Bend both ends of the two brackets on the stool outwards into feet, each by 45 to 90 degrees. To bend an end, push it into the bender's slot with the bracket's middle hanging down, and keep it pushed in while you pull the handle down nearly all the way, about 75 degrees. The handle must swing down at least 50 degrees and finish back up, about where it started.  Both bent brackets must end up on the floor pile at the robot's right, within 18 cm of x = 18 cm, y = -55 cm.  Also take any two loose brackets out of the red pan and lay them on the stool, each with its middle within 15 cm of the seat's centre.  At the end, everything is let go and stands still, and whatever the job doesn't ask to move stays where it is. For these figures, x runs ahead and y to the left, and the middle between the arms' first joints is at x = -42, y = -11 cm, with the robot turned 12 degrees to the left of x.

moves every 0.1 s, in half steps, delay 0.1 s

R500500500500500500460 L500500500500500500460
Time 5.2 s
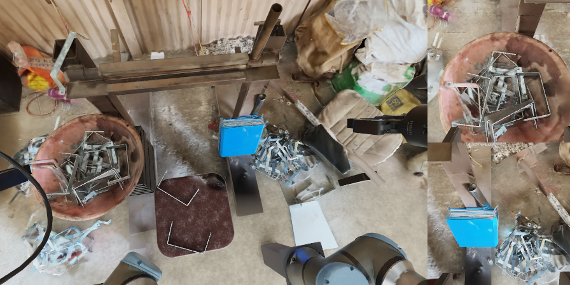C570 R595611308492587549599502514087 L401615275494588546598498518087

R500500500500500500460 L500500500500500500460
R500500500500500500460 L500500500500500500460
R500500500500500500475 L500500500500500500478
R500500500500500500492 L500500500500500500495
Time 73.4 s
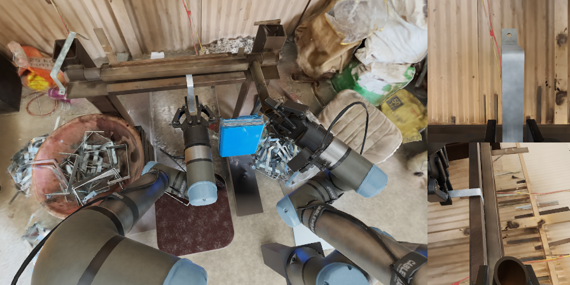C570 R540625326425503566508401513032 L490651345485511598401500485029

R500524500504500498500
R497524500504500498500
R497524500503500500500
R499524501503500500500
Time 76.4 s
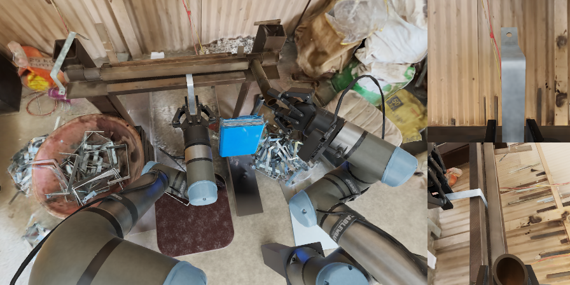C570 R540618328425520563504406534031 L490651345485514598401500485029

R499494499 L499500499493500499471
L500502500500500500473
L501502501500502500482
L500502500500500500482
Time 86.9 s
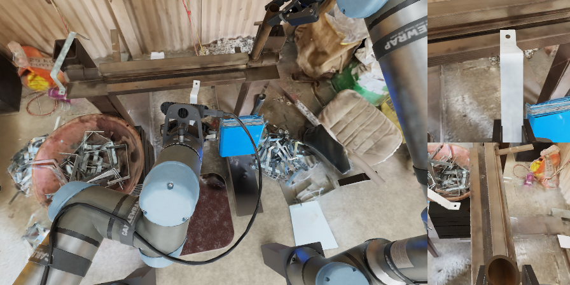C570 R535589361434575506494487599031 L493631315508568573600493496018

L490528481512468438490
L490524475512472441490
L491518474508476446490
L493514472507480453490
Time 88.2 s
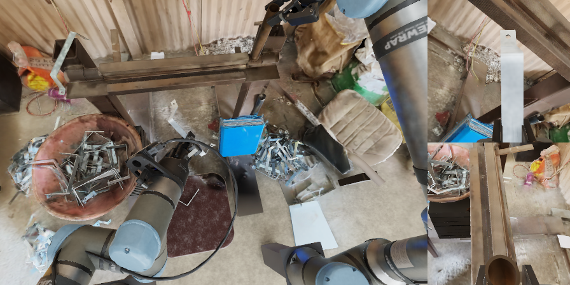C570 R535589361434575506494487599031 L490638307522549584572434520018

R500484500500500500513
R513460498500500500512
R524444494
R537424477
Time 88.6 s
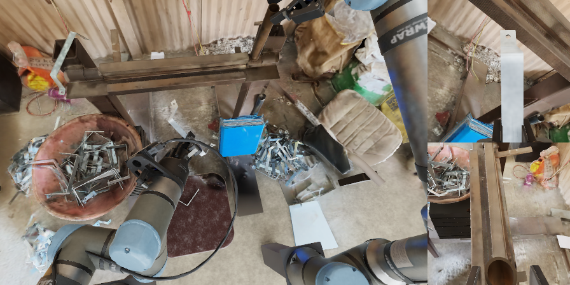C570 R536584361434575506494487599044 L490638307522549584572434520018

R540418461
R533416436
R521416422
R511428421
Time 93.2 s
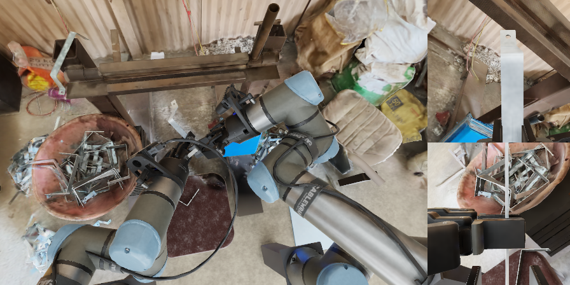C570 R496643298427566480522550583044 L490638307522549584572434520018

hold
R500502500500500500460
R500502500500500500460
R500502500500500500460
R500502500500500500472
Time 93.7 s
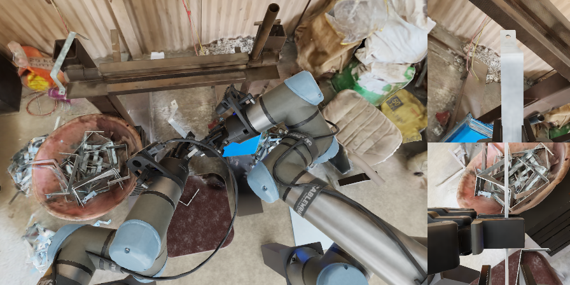C570 R496643298427566480522550583019 L490638307522549584572434520018

R500500500500500500488
hold
hold
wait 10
L499500499500500500528
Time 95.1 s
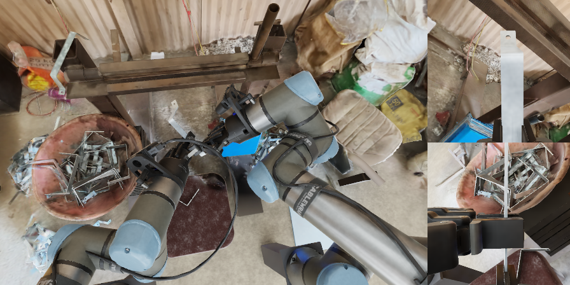C570 R496644298427566480523550583002 L490638307522549584572434520018

L499498499500500500528
L500498497500500500528
L500496497500500500518
L500492494500500500505
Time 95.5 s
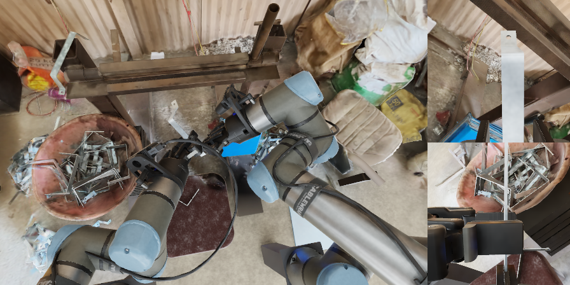C570 R496644298427566480523550583002 L490638306522550584572434520044

L498490493
L497486489
L496482486
L493472475
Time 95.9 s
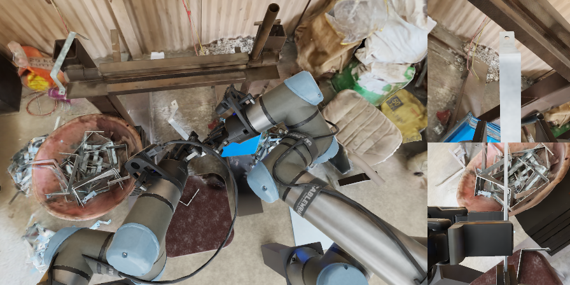C570 R496644298427566480523550583002 L490636305522550584573434520046

L491466468
L482442457500496500500
L473426452499492499500
L462406461501490499500
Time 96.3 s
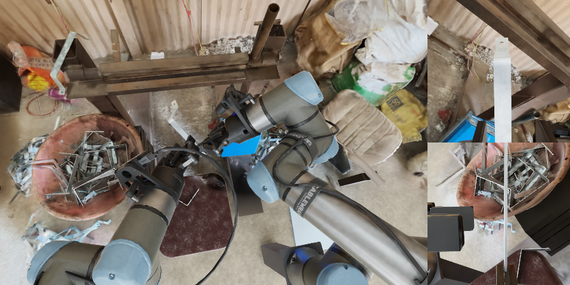C570 R496644298427566480523550583002 L488629298521550584572434521046

L457404476501492499500
L453404493501492499500
L450404499500492500500
L452410503500492500500
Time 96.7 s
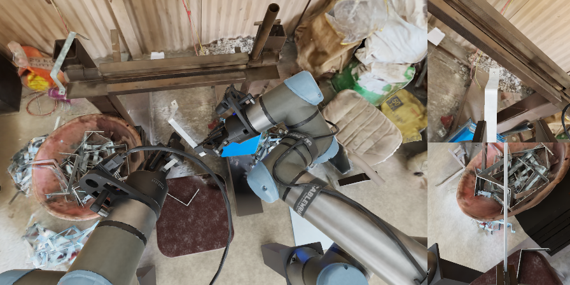C570 R496644298427566480523550583002 L480612294516550585570434525046

L455412503500492500500
L462430504500494500500
L470442503500494500500
L485470502
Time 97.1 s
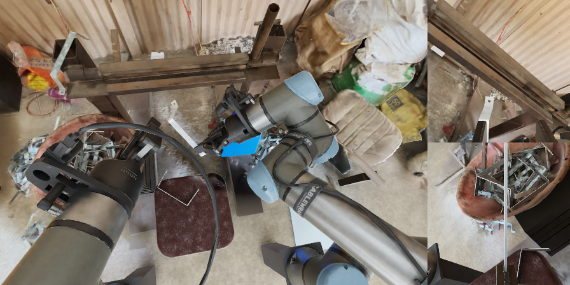C570 R496644298427566480523550583002 L472598295512550586569434529046

L494486500
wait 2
R503506505501500499497
R515522519507500498497
R532548542515500495497
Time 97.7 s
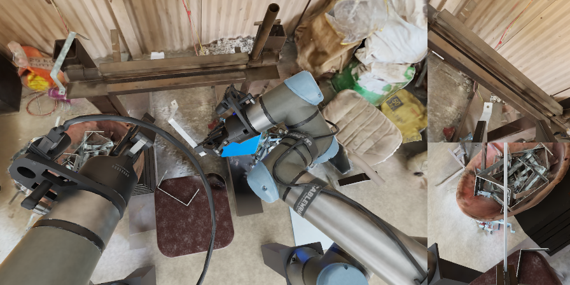C570 R496644299428566481523549584002 L471595295511550586569434530046

R553578563521500492497
R576602581528500487497
R599620591532498485497
R620634596536496481497
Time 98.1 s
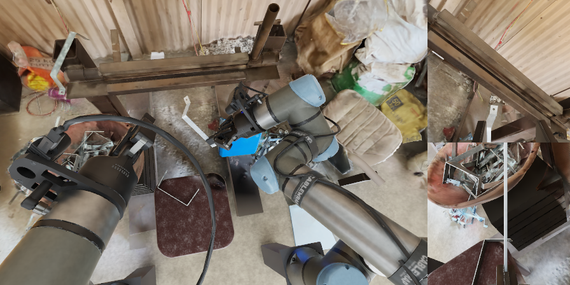C570 R506658311431572491525535590002 L471595295511550586569434530046

R642644594537494477497
R661650587537492471497
R680654574535490467497
R696654559532486464497
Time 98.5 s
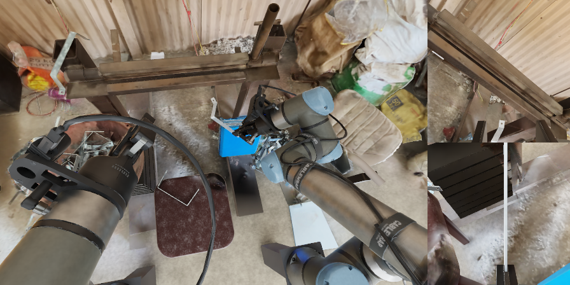C570 R533683328443582507524509597002 L471595295511550586569434530046

R708650540527484460497
R712642520523482459497
R710632499519482458497
R703620480513480458497
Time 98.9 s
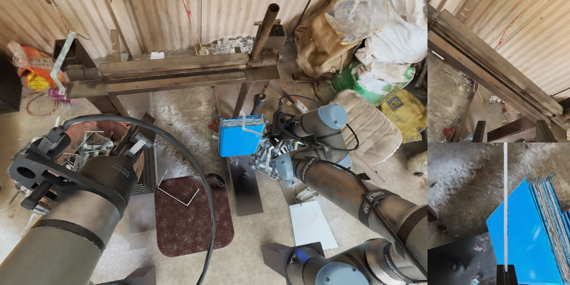C570 R570710336464592518513486598002 L471595295511550586569434530046

R689608465508480461497
R674594454502480464497
R655580446500482467497
R633566444497484473497
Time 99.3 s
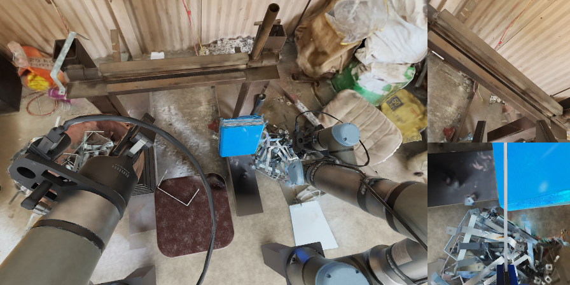C570 R604728330485597520496480598002 L471595295511550586569434530046

R605552449496486478497
R577538459495490485497
R547522472497494489497
R522512485
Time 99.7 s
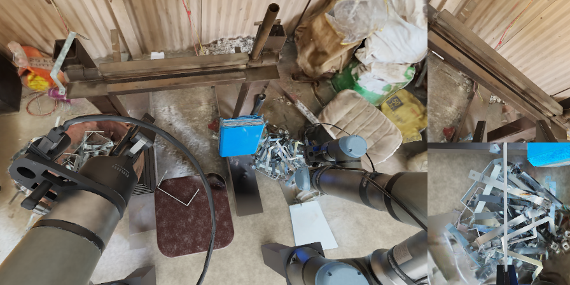C570 R623737322496598517486483597002 L471595295511550586569434530046

R504506493
R500504494
R500504494
R501502496
R500502497
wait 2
R503510508
R515536535496500499497
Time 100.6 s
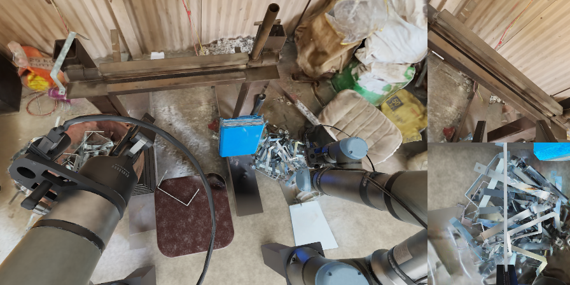C570 R624738321498599516485483597002 L471595295511550586569434530046

R532574569493500499497
R549616592489500498497
R564652597486500498497
R572678591484500497497
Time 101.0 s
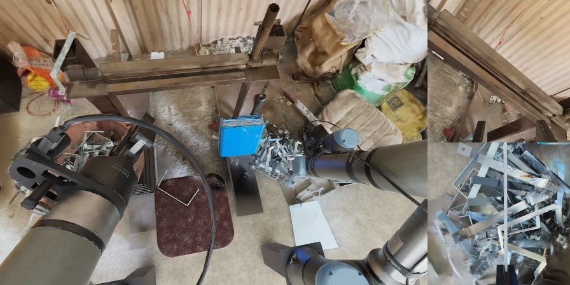C570 R631753333499599511485489598002 L471595295511550586569434530046

R575690572486500498497
R569682548487500499497
R557654526489500501497
R538600512493500499497
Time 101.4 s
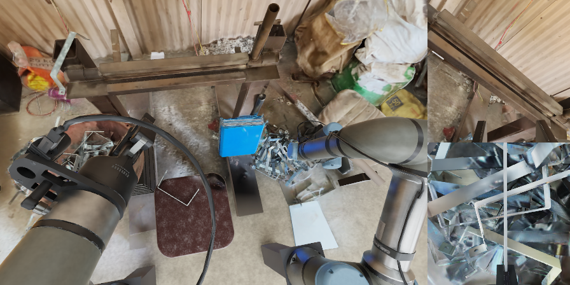C570 R643786345500600502485498599002 L471595295511550586569434530046

R517546505
R506510500
hold
hold
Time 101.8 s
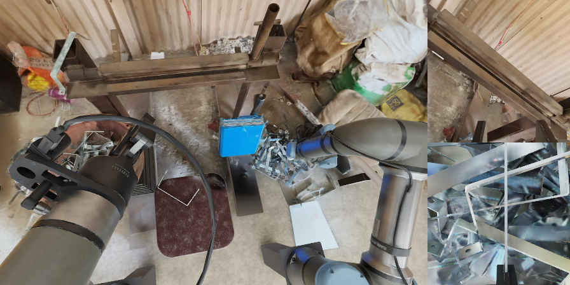C570 R647795346500600500485500599002 L471595295511550586569434530046

hold
R501502501
R501504501
R501506501
R500506503
R499506501
R499506501
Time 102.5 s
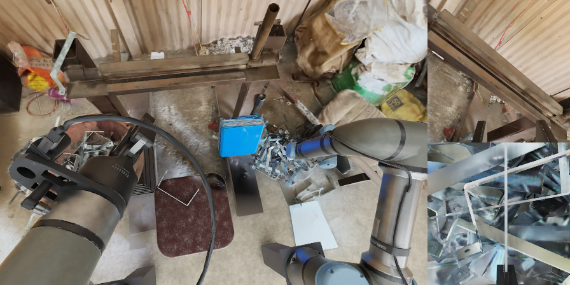C570 R647796346500600500485500599002 L471595295511550586569434530046

R499506501
R499506501
R499506501
R499506501
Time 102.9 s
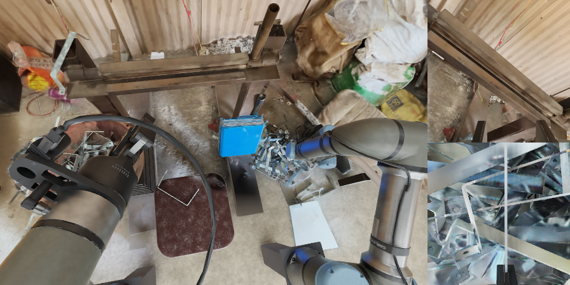C570 R647797346500600500485500599002 L471595295511550586569434530046

R500506503
R500506503
R499506501
R500506500
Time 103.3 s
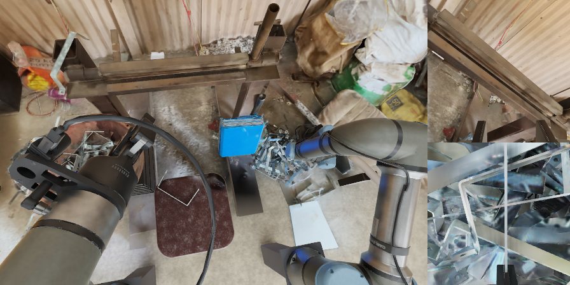C570 R647798346500600500485500599002 L471595295511550586569434530046

R500506500
R499506501
R499506501
R500506503
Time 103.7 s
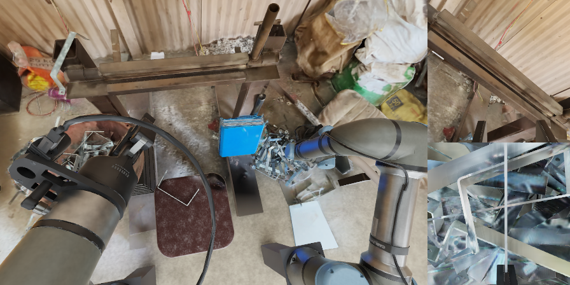C570 R647799346500600500485500599002 L471595295511550586569434530046

R500506503
R499506501
R500506500
R499506501
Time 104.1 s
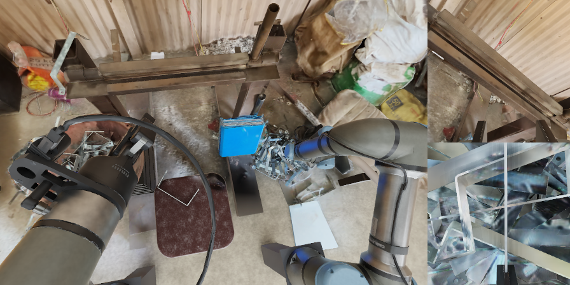C570 R647800346500600500485500599002 L471595295511550586569434530046

R500500500
R500500500
hold
hold
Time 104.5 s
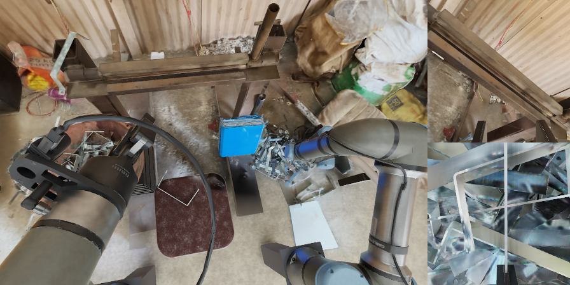C570 R647800346500600500485500599002 L471595295511550586569434530046

R500500500500500500514
R500500500500500500513
R500500500500500500513
R500500500
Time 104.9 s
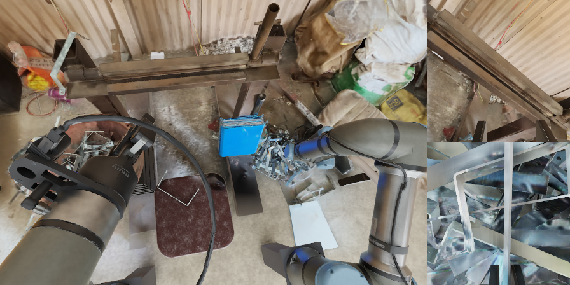C570 R647800346500600500485500599014 L471595295511550586569434530046

R500500500
R500500500
hold
hold
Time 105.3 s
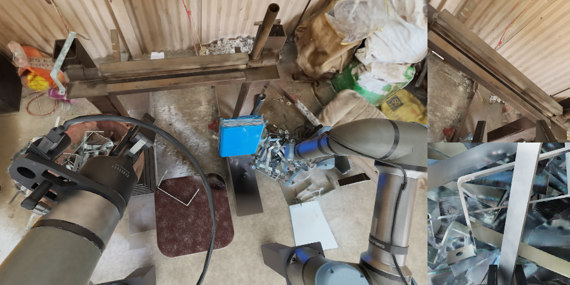C570 R647800346500600500485500599015 L471595295511550586569434530046

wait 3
R500494500500500500506
R500488500500500500506
R499468501500500500506
R500452503
R498416496504500501525
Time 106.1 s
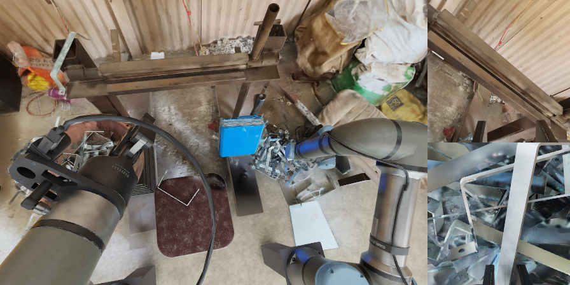C570 R647797346500600500485500599021 L471595295511550586569434530046

R497392489510500501525
R488374471511500502524
R482378460513500501511
R472384441511500502500
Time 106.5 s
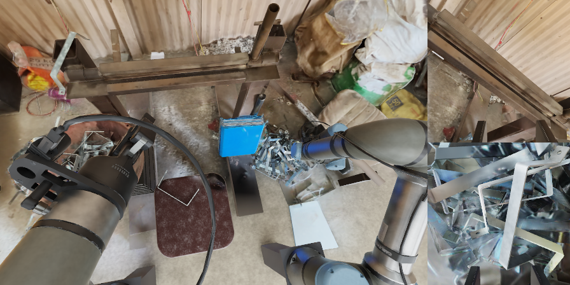C570 R646778343499600505485495599046 L471595295511550586569434530046

R466390433511500502500
R464396426511500502500
R467398425511500502500
R470404431510500501500
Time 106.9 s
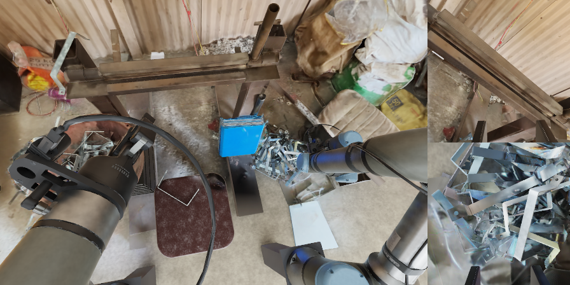C570 R640758330498599512485488598046 L471595295511550586569434530046

R472408438509500502500
R482446463
R492476485
hold
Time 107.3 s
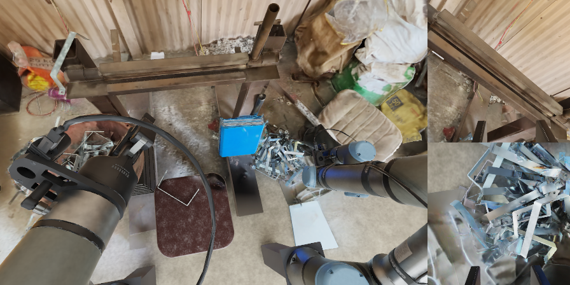C570 R636745320498599517485483597046 L471595295511550586569434530046

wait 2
R496500502
R486498509
R471494517499504501500
R455488527500506503500
R438484533499508504500
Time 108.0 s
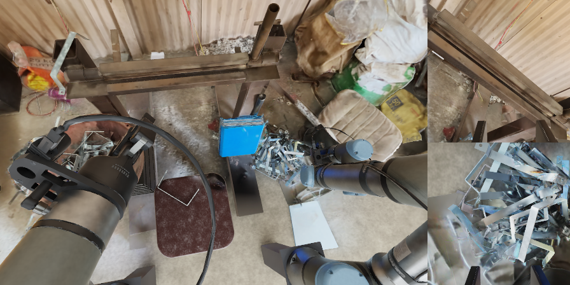C570 R633744322497599516486484598046 L471595295511550586569434530046

R423482539499508504500
R405478541496510504500
R391474542496512504500
R378470541495514506500
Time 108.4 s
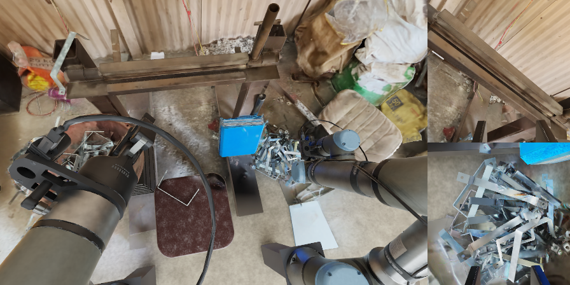C570 R618741329495599515493485599046 L471595295511550586569434530046

R365466538495514506500
R350462530495516506500
R338458522495516503500
R331456510495518503500
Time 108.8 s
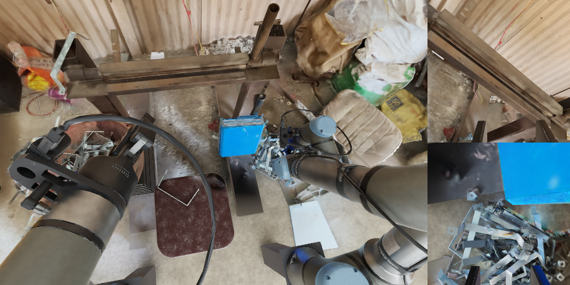C570 R593735335493599512503488599046 L471595295511550586569434530046

R324452499493518502500
R321450485492518503500
R318446472493518502500
R319444457493518502500
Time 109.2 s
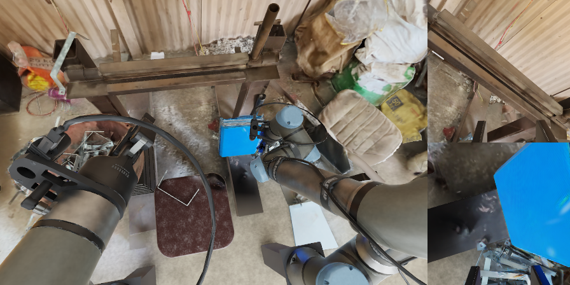C570 R560726334493599508514493599046 L471595295511550586569434530046

R321440443494518500500
R327438429493518499500
R334438416493520499500
R346438406494520498500
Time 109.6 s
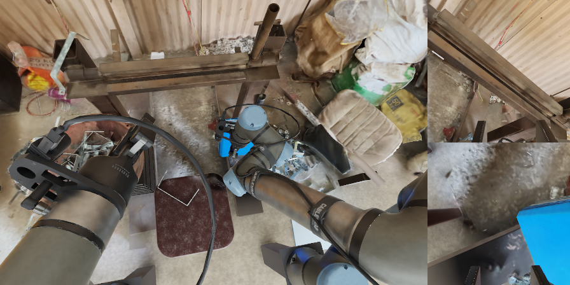C570 R528715323493600504526498597046 L471595295511550586569434530046

R358438398496518499500
R370438393497516497500
R383440391497516497500
R396444389496516496500
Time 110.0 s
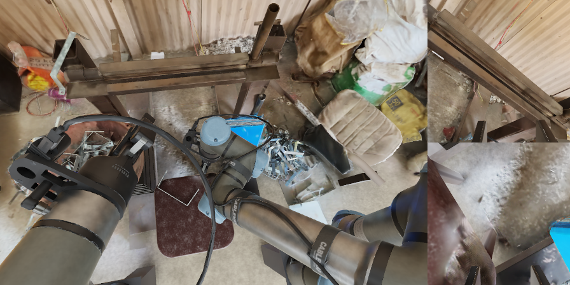C570 R502704304495600502537500593046 L471595295511550586569434530046

R411446392498514496500
R423450397498514496500
R438454405500512497500
R448460414500510497500
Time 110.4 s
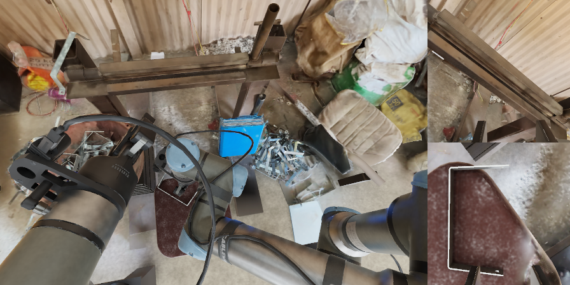C570 R486695284498600501545500589046 L471595295511550586569434530046

R460466424499508499500
R468472440499508499500
R479478457
R487486475
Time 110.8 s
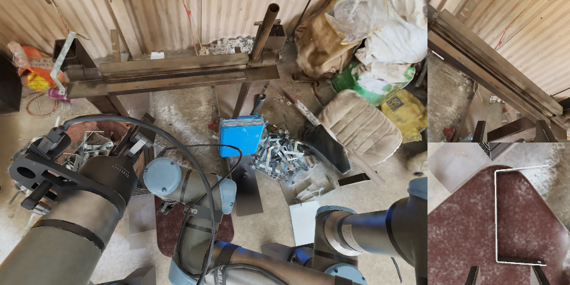C570 R479689271499600500550500587046 L471595295511550586569434530046

R494494489
R497498497
hold
hold
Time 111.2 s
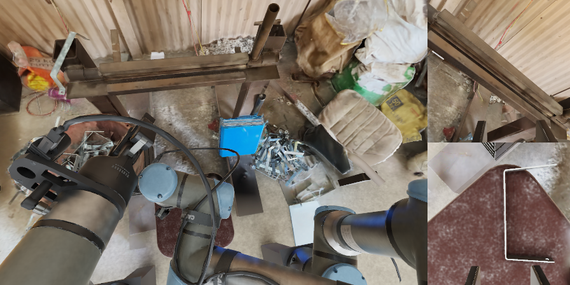C570 R478688269500600500550500586046 L471595295511550586569434530046

hold
R499520501
R499570501
R504630501501498499500
R514666499
R523656499
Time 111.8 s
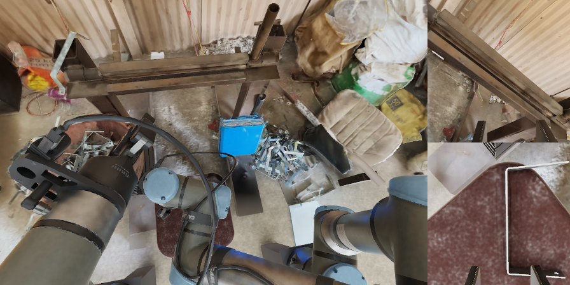C570 R478702269499600500550500587046 L471595295511550586569434530046

R521612497
R514552499
R506516500
R504502501
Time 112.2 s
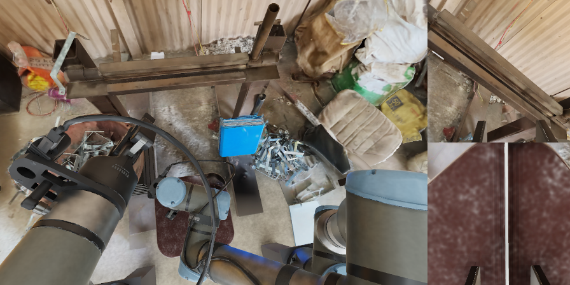C570 R480720268500600500550500587046 L471595295511550586569434530046

R504502501
R504502501
R501502501
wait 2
R500502500500498500460
